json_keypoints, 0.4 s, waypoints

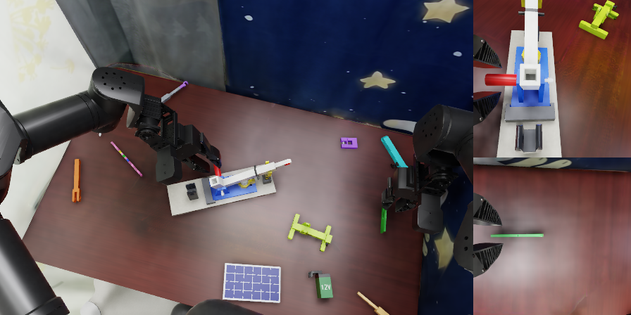R 460 -305 67, -13 -2 -99, -6 100 -2, 21. L 444 158 74, 0 -54 -84, -40 77 -49, 28. Camera 148 14 969, 35 9 -93, 26 -97 0
{"right": {"points": [476.2, -302.4, 186.0, 461.6, -325.4, 67.3, 459.1, -284.9, 66.7]}, "left": {"points": [443.7, 222.8, 175.3, 434.3, 177.1, 62.1, 453.5, 139.6, 86.0]}}

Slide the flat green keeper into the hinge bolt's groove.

{"right": {"points": [469.9, -302.1, 137.6, 455.6, -325.3, 19.0, 453.2, -284.4, 18.3]}, "left": {"points": [443.6, 222.6, 175.2, 434.2, 176.8, 62.0, 453.4, 139.3, 86.0]}}
